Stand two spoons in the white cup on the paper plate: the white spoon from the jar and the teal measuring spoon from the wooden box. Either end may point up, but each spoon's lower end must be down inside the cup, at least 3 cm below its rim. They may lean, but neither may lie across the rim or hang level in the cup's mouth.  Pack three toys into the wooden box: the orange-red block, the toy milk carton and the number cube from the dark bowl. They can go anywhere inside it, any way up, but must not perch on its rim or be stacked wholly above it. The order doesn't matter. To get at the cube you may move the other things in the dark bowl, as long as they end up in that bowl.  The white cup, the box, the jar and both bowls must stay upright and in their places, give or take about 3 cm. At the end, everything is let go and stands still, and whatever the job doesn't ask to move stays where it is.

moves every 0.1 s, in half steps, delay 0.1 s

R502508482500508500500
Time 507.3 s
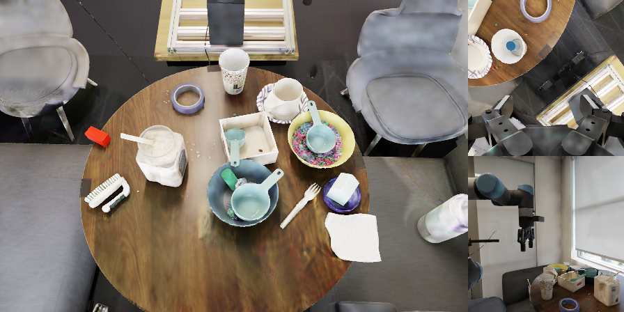C563 R495631444501600500426501567085

R503516460500514500500
R506534421501534501500
R508546394503548503500
R510558370503570503494
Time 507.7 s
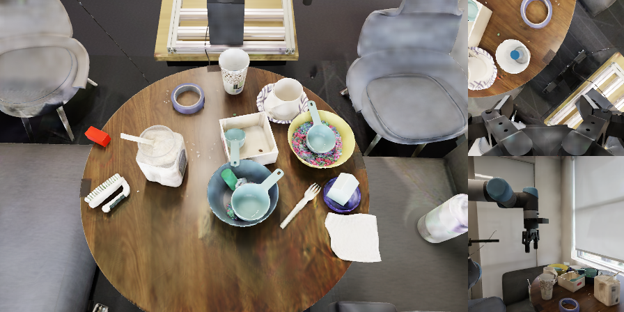C563 R496635435501600500435501576085

R511560363503582503494
R513562359503596503481
R511560357504602504486
R511560357504606504472
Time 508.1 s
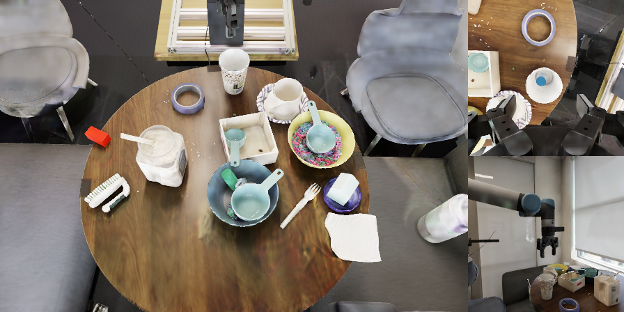C563 R498647407499600502490498600065

R510560359504608504484
R513560359504610504474
R513560359504612504488
R513560359504608504487
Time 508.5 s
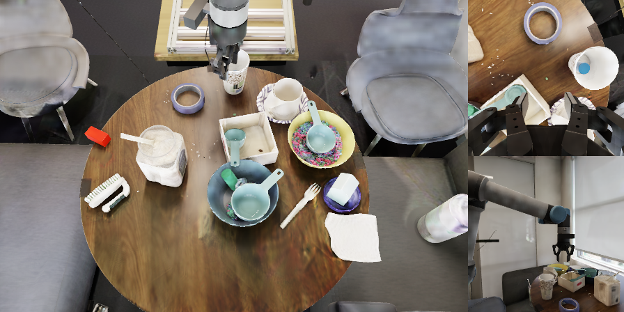C563 R499655384498600505549497587042

R513560359504606504500
R513562359504598504500
R514564360504592504500
R513570376504576501500
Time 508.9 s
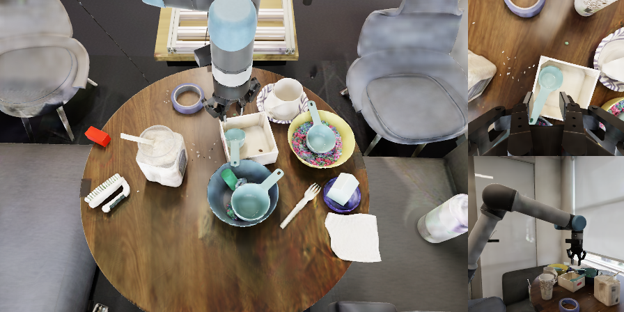C563 R501666358499600507592498540034

R514572388504564501500
R509568429503542500500
R509562460501528501500
R506538492503512500500
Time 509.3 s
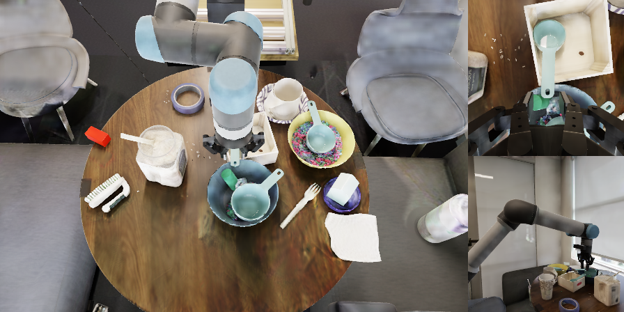C563 R502678339501600508600499502034

R504520499
R503506503
R503506503
R503504503
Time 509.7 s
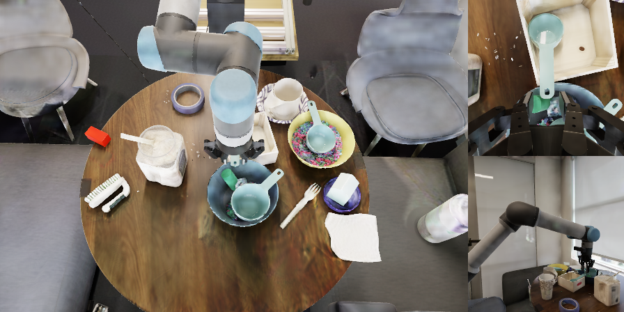C563 R502680338501600509600499500034

R503504503
R503504503
hold
hold
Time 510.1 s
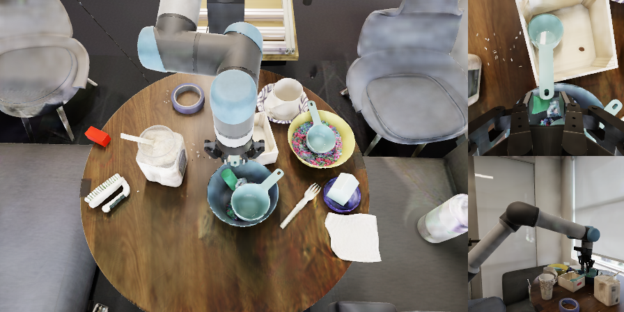C563 R503680339501600509600499500034

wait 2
R500514503500498500500
R500528506
R500532506
R500528503
R500516500
